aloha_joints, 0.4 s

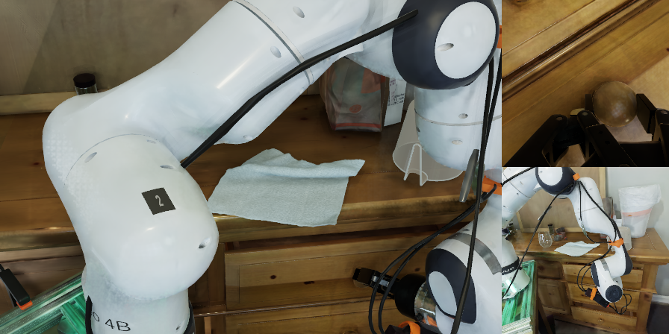R joints -11 56 -13 -115 81 109 -129, 464 -1 -183, 17 85 -50, -66 47 58, 46. Camera -187 -390 604, 54 60 -58, 74 -67 0
[-0.193, 0.973, -0.223, -2.003, 1.410, 1.904, -2.244, 0.53]

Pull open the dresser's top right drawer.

[-0.341, 1.007, -0.356, -2.009, 1.239, 1.783, -2.337, 0.07]
